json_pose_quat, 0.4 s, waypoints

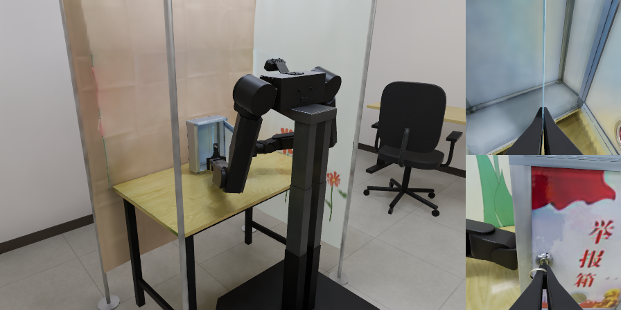R 508 -60 149, 40 92 -1, 92 -40 2, 4. L 626 3 72, 86 -49 -16, -50 -87 0, 1. Base. Camera -775 1047 737, 72 -60 -34, -64 -77 0
{"right": {"position": [0.508, -0.060, 0.149], "rotation": [0.379, -0.589, -0.397, -0.593], "gripper": 0.004}, "left": {"position": [0.626, 0.003, 0.072], "rotation": [0.169, 0.737, -0.195, 0.625], "gripper": 0.001}, "base": [0.000, 0.000, 0.000]}

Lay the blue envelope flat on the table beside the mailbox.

{"right": {"gripper": 0.000}, "left": {"position": [0.544, 0.048, 0.074], "rotation": [0.169, 0.736, -0.193, 0.627], "gripper": 0.000}, "base": [0.000, 0.000, 0.001]}
